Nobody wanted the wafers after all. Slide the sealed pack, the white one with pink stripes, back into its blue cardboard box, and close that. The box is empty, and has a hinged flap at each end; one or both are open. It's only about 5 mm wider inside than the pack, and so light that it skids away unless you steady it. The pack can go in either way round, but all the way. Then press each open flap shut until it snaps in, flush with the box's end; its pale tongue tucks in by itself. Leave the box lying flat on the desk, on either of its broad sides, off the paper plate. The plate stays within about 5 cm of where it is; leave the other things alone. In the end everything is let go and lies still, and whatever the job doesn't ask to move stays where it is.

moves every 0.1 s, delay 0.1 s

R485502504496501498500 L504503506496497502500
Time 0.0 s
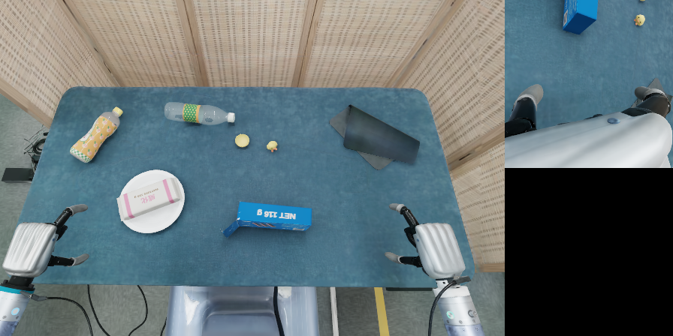C568 R578660276455577544503451587100e605590204 L396663277556575535499459591101e368590212

R471504507492502497500 L508506513493494504500
R454505511488502498500 L512508520490491504500
R447507513486504496500 L514510522487489505500
R441506514485504497500 L516510523486489505500
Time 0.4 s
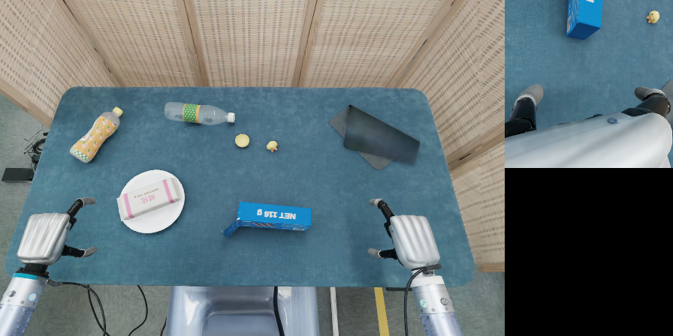C568 R563663281465587534503465594100e604592211 L400667284545584530491471595101e369588218

R440506513484504498500 L516511524486489505500
R441507513485504498500 L516513524487488504500
R441507513486504499500 L518514524487488504500
R444512512487504499500 L518517525487488504500
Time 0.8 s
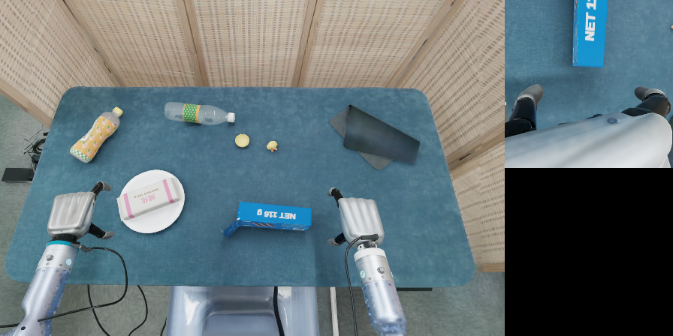C568 R541666287473595516506486599100e594602228 L406672294532593519477488597101e374591232

R447515512488503498500 L520519527487488504500
R457521510491502498500 L518525525488490504500
R464524508495502499500 L518528523491492503500
R477523505497501499500 L512525514495495502500
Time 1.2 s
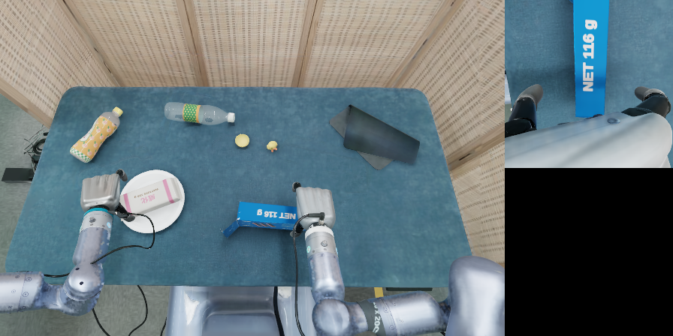C568 R523675291476597504509498600100e577612244 L413682304523597508464501593101e385597248

R484518503 L509520508
R494510502 L503511503
R497503500 L503504501
hold
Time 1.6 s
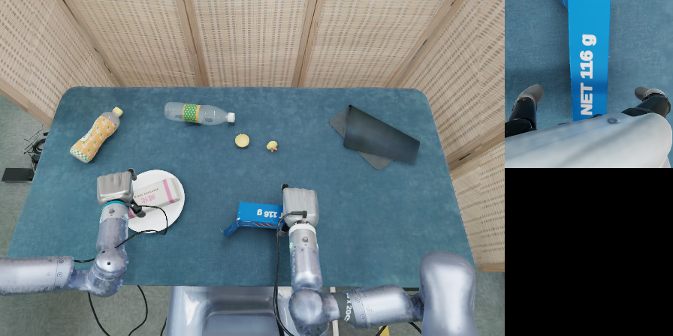C568 R519679292476597503509499600100e571616245 L415687306523597506462503592101e390602251

hold
hold
R499508500500500500487 L501509500
R499514500500500500487 L500516500
R500516498 L501517498
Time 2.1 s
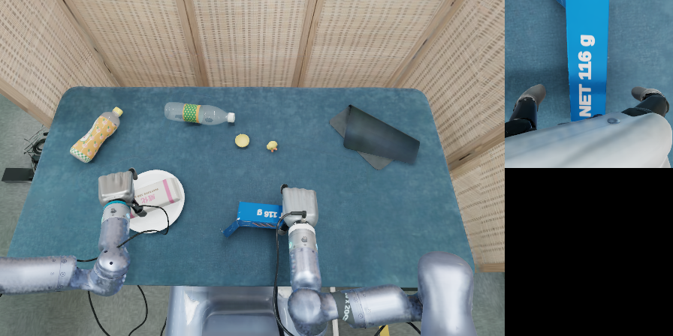C568 R518682292476597503510499600088e571617245 L415690306523597507462502593101e391604251

R501509499 L500509499
R500507499500500500487 L500508499
R500508500500501500487 L499508500
R500509499 L500509499
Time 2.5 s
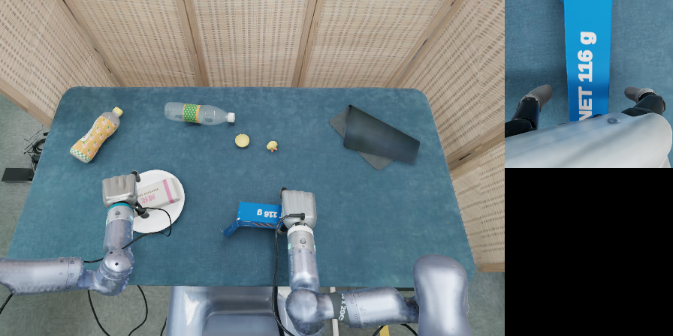C568 R519685292476597503510499599076e570619244 L415694306523597507462502593101e392607251

R500507500 L500507500
R500506500 L500507499
R500506499 L500507499
R500506499 L499507499
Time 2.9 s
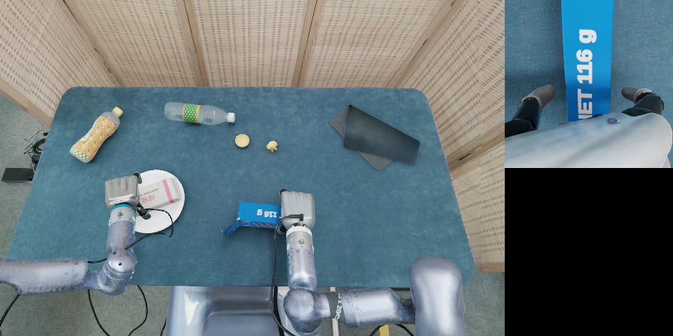C568 R518688292476597503510499599076e570620243 L415696306523597507462502593101e393608250

R500505499 L499505499
R501503500500500500460 L500503499499500500460
R500501500500500500460 L500501500499500500460
R500500500500500500486 L499500500500500500481
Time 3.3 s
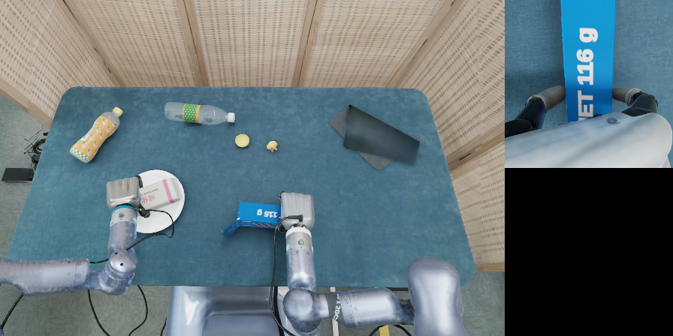C568 R518689292476597503510499599045e570620243 L415698306523597506462503593074e393609250

R501500500500500500492 L499500500500500500486
R501500500500500500492 L499500500500500500486
R501500500500500500492 L500500500500500500486
R500500500
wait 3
R501498502497500500490
R501497504493500501490
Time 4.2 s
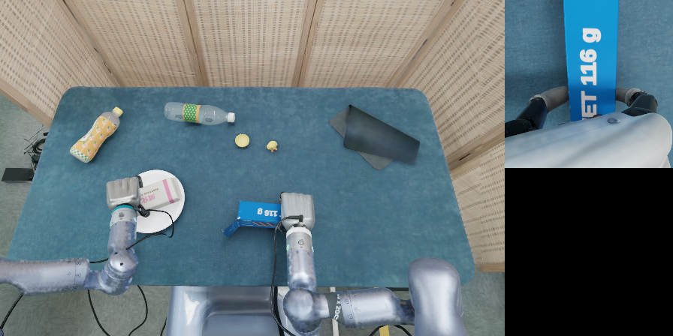C568 R519689292476597502510501599045e570618244 L415698306523597506462503593074e393609250

R503495506488500501490
R505495508484500501490
R507495509482501502490
R509496509481501503490
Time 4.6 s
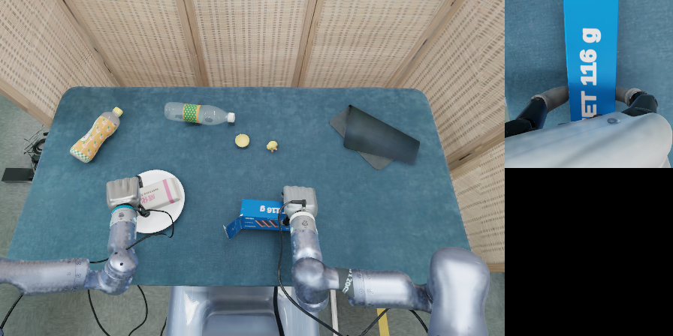C568 R521688294475595480510523597045e573610248 L415698306523597506462503593074e393609250

R509497509480501503490
R509498509480501503490
R507499510481502503490
R507500510481502503490
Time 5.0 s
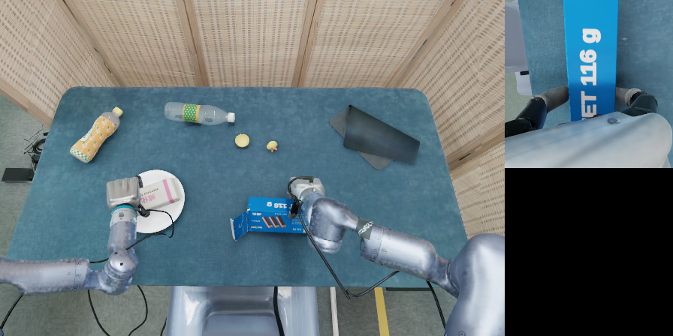C568 R526688297474585454508550586045e573599253 L415698306523597506462503593074e393609250

R505502510481502503490
R503503509481503504490
R499505507484504503514
R498505506487504502500
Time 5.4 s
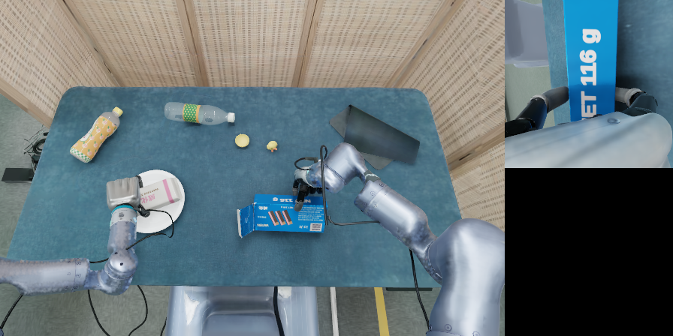C568 R530689301472569434507570571045e563598258 L415698306523597506462503593074e393609250

R497507505492502502519
R496509505495503502515
R497509504499501501532
R496507503502501501528
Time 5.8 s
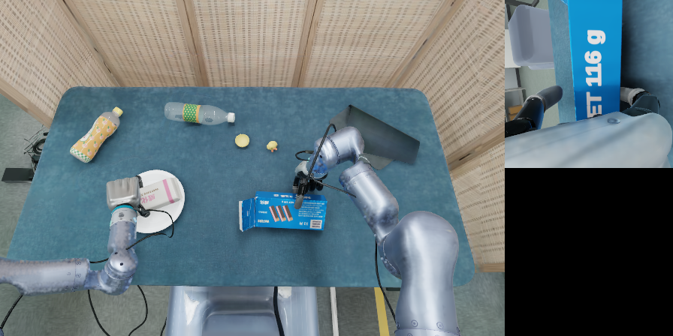C568 R529692303469564430507575565072e554600260 L415698306523597506462503593074e393609250

R499506503506500500523 L502492500
R500506504510500499514 L505484501
R502505505514498498507 L518480504501506500490
R502505505516498498500 L529482505501512500490
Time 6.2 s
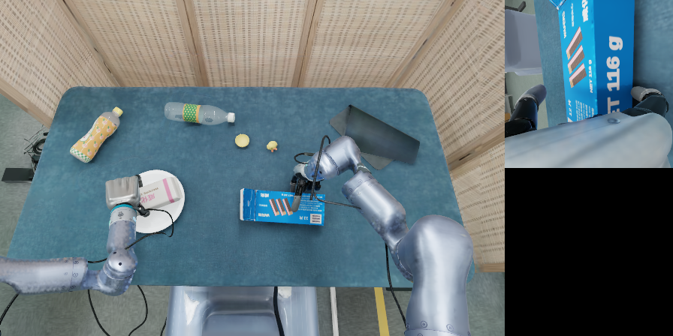C568 R529695305468573440509566575094e561601257 L418693306523597505465503593074e393607252

R502501503518497498500 L537490505501516500490
R502498502520497498500 L538496505502518500490
R501494498520497497500 L540500503501518500490
R501492494520497496500 L541501503501518500490
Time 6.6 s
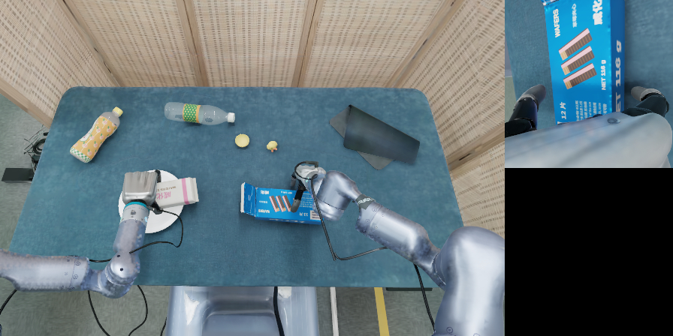C568 R529694307470588463511542590094e572602252 L433691307523597501487502599074e396605255

R501490493520498497500 L542502504501516500490
R501490492519498497500 L542504504501514500490
R500493492518499497500 L538506503500510500490
R499495493518499498500 L532508502500506500490
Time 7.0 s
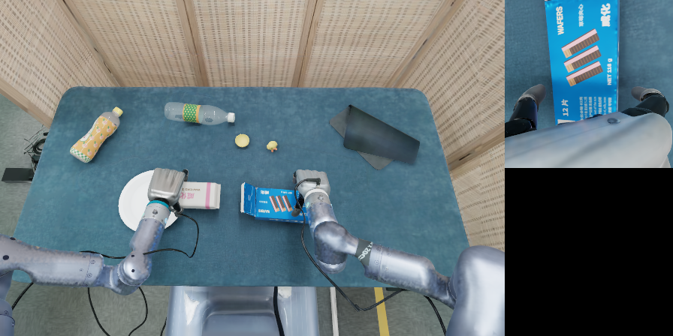C568 R529690305474596489510514598094e578608245 L449692309523597498506501600074e401606258

R499499494514499498500 L524507502
R500501495510500499500 L518505502
R500501497505500500500 L509502502
R500502498 L503500501
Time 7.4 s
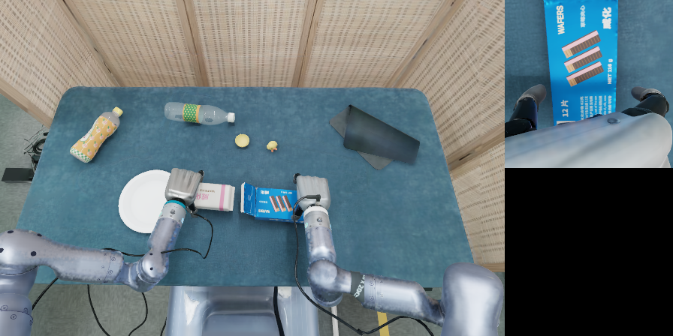C568 R529690303476597503510499600094e578615240 L456695309524597497509501600074e407609259

hold
hold
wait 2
R503507497500499500500 L503500498
R506513494 L506500496
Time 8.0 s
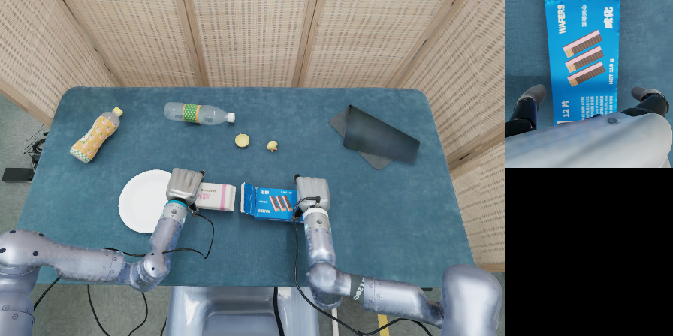C568 R529690303475597504509498600094e579616239 L456695309523597498508500600074e407610259

R506514493499498499500 L507501495
R502512496 L506501496
R500510499 L504501496
R500508500 L504500497
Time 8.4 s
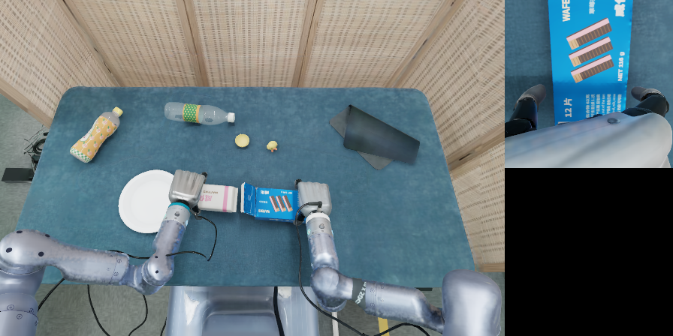C568 R531696301476597503508499600094e579618238 L458695308523597498508500600074e409611259

R500507500 L503500497500499500490
R500506500 L503500497
R499507499 L503501497
R499506500 L503501497
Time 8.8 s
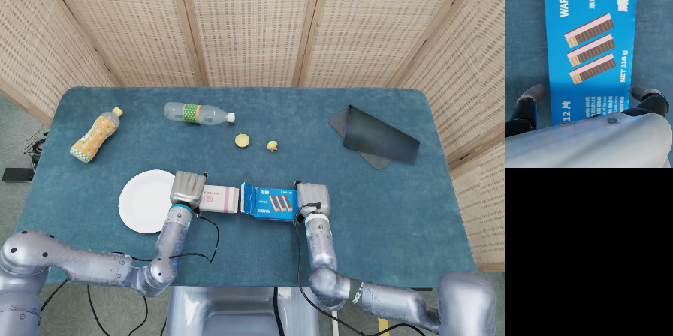C568 R531698301476597503508499600094e578619237 L459695307523597498507500600074e410611259

R500505499 L503501498
R500503500500500500478 L502500499
R500501500500500500478
R500500500500500500491
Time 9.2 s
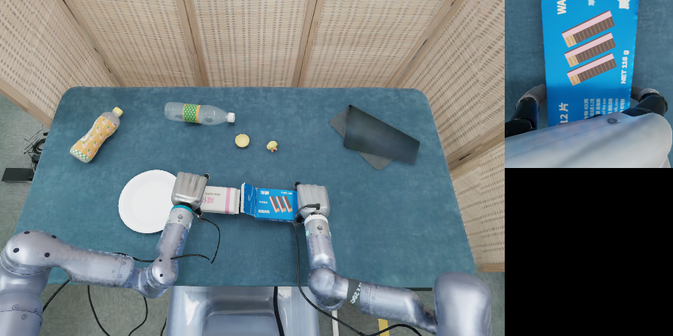C568 R531699301476597503508499600089e578620237 L459695307523597498507500600074e410612259

R500500500500500500491
R500500500500500500491
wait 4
L508505499
L516510499
L521513497
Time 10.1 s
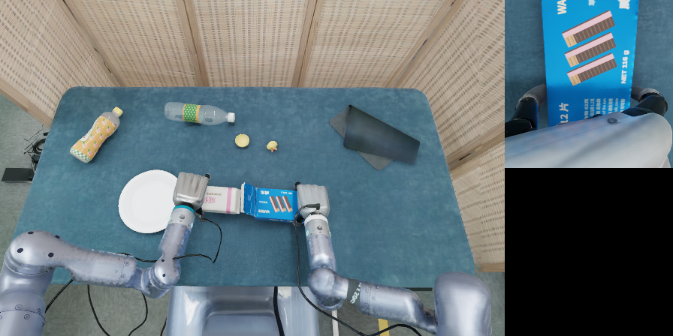C568 R531699301476597503508499600088e578620237 L462697306523597498507500600074e413614259

L520513498
L520508498
L520503498
L519500498
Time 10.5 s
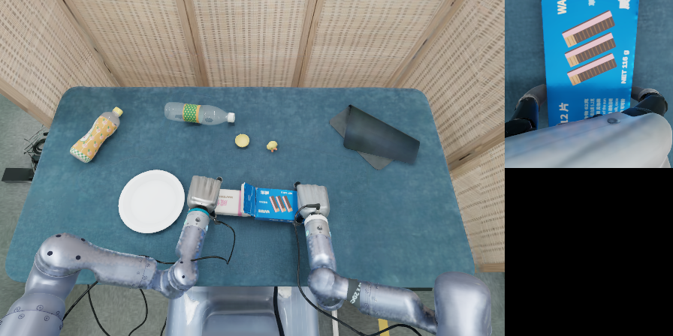C568 R531699301476597503508499600088e578620237 L471700306523597498508500600074e420618259

L518500499
L519501499
L518501499
L514501498e517498503
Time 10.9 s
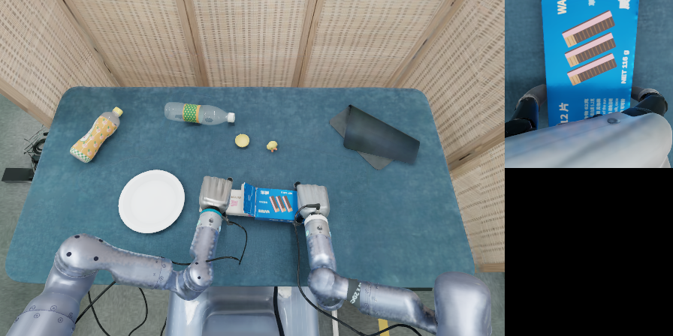C568 R531699301476597503508499600088e578620237 L478700305523597498508500600074e427619259

L512501499e515496503
L509502499
L508502498
L507501499
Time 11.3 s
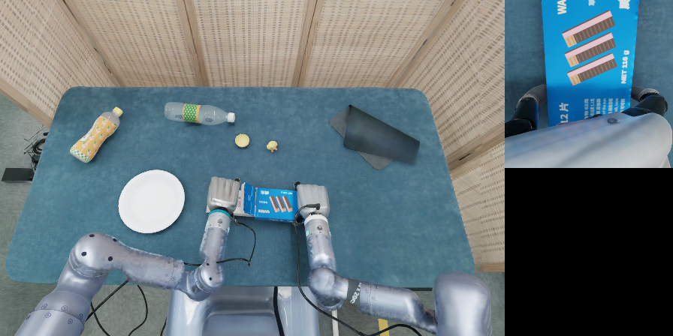C568 R531699301476597503508499600088e578620237 L482701305523597498507500600074e432619260

L507501499
L506501499e510496503
L506501499e511494503
L505501500
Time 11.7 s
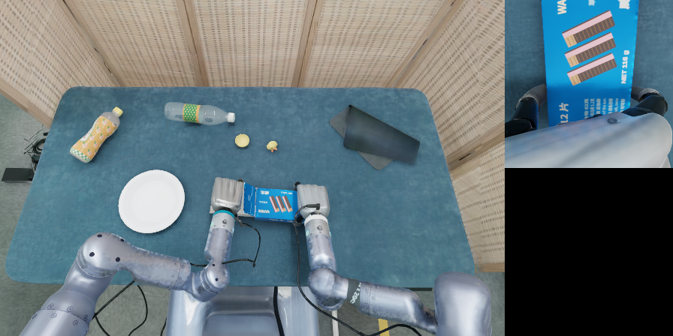C568 R531699301476597503508499600088e578620237 L485701304523597498507500600074e435618260

L503501500
hold
hold
hold
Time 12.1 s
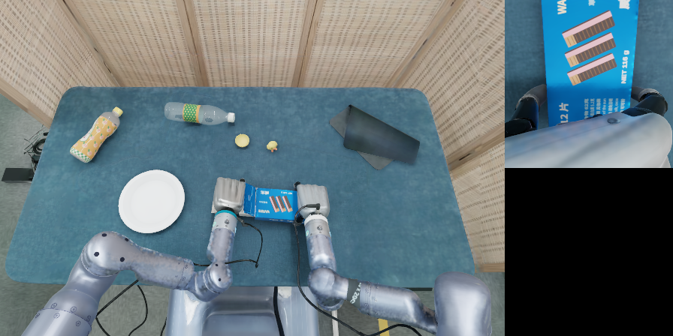C568 R531699301476597503508499600088e578620237 L485701305523597498507500600074e436618260

L500501499500500500532
L500500500500500500532
L500500500500500500517
L500500500500500500505
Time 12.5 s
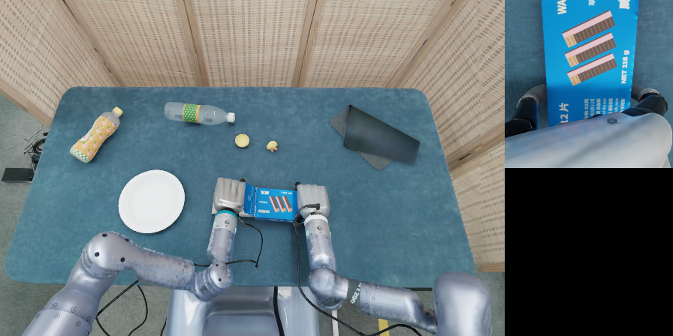C568 R531699301476597503508499600088e578620237 L486701304523597498508500600093e436618260

hold
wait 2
L487500501
L474499501
L459500503499500497500
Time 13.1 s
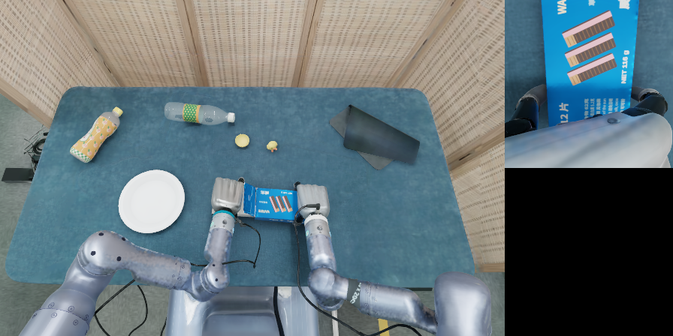C568 R531699301476597503508499600088e578620237 L481701305524597498508500600094e430616260

L454500503499501494500
L449501502499502490500
L452501498498503486500
L461503484498504485500
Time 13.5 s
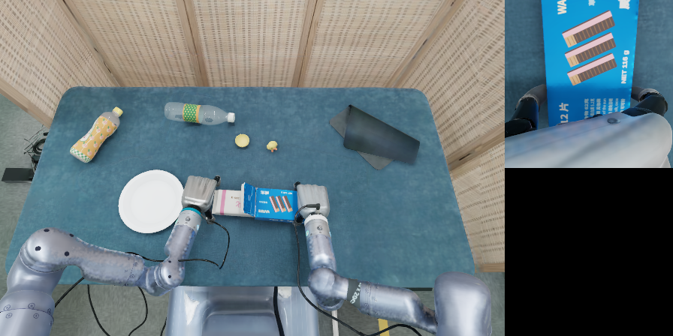C568 R531699301476597503508499600088e578620237 L462700306540592496509501600094e410613258

L473504470498504485500
L491506463497505485500
L500504466498504486500
L513503479498504489500
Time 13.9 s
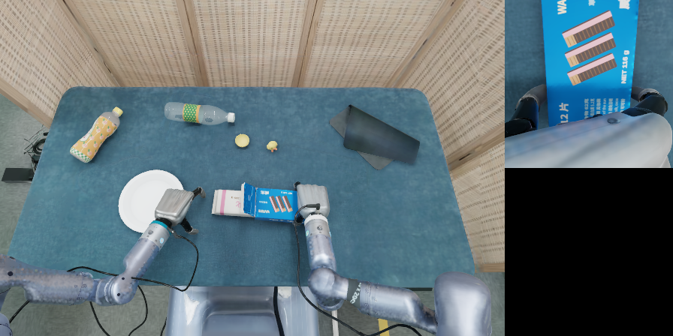C568 R531699301476597503508499600088e578620237 L457701294560580490514502599094e395613250

L520503492499503492500
L528501497499502490500
L531502497498502489500
L533503497498503488500
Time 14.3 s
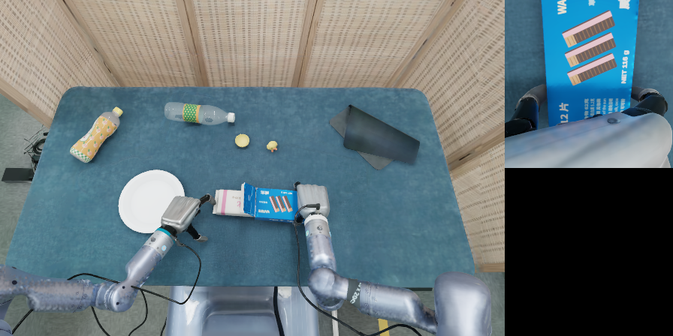C568 R531699301476597503508499600088e578620237 L466702291570570487517502599094e396617247

L535502497499504487500
L536501496499504489500
L537501495499503492500
L538501495499502496500
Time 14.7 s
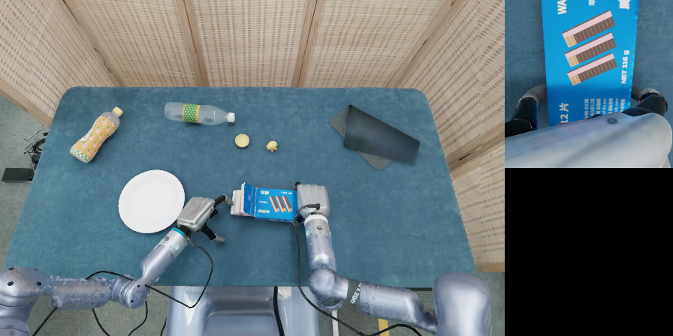C568 R531699301476597503508499600088e578620237 L480703291580558483520501598094e402623246

L537501495
L529500497
L522500498
L515500499
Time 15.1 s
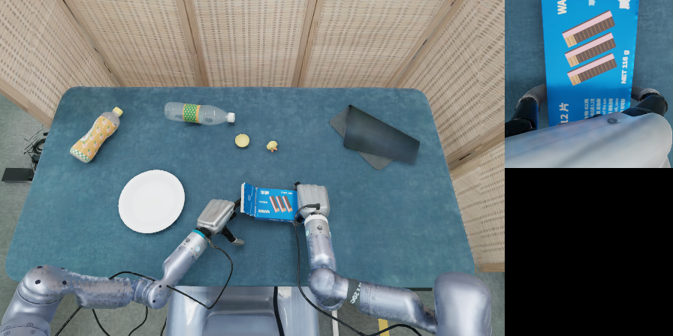C568 R531699301476597503508499600088e578620237 L492703289580557482521501598094e409627247

L512499499
L506499500
L502500500
hold
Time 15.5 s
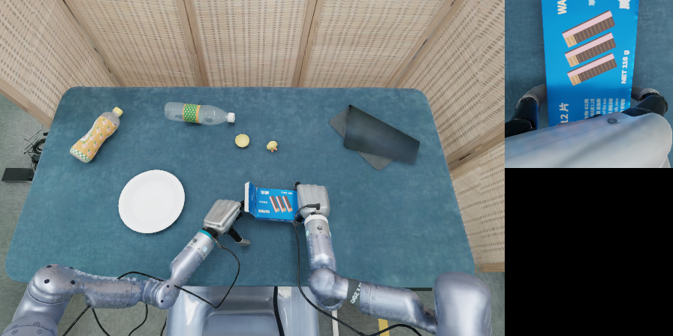C568 R531699301476597503508499600088e578620237 L494703289580557482521501598094e411627247

hold
L490496500
L480493501
L469488503501500502500
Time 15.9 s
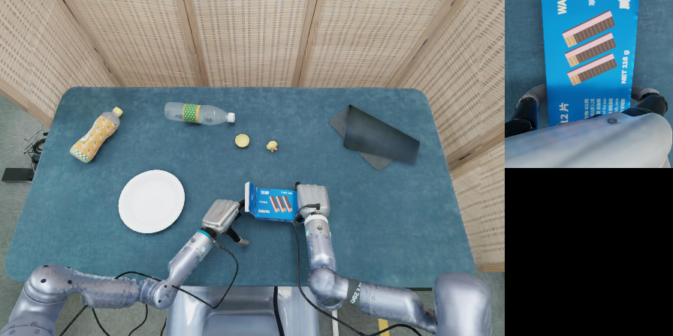C568 R531699301476597503508499600088e578620237 L491702289581556482522501598094e407625248

L465482503502501504500
L475470503503503511500
L487460502504505516500
L501455503504505515500
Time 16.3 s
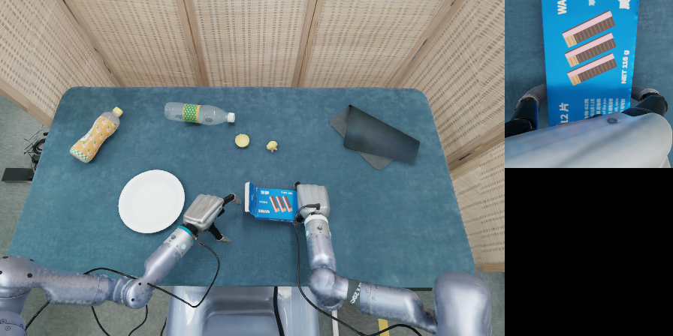C568 R531699301476597503508499600088e578620237 L482690289570568480527500596094e401613253

L503458504504504516500
L519472501502502510500
L531487500501500504500
L526509496
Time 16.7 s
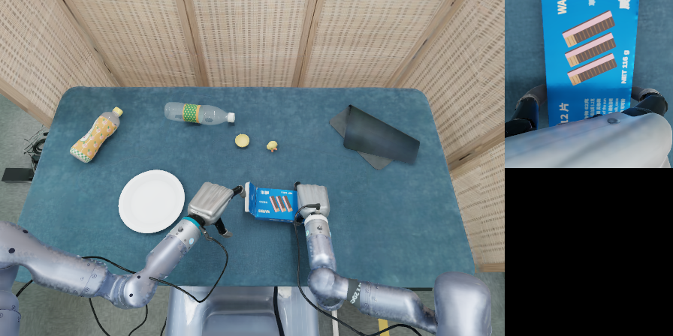C568 R531699301476597503508499600088e578620237 L488678290558580481531500595094e406604261

L516522498
L497525499
L487520498
L480521501
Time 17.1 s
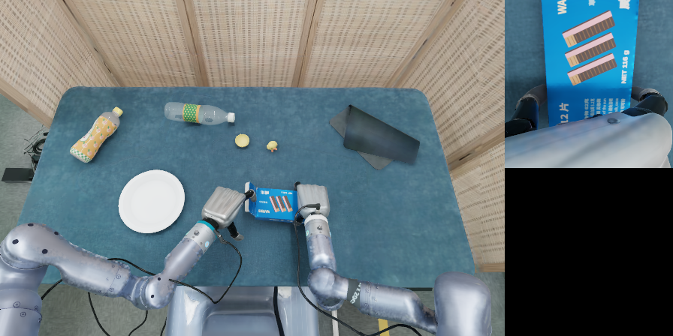C568 R531699301476597503508499600088e578620237 L490686290558579481531500595094e411609261

L481521500
L489525499
L498527498
L506525496
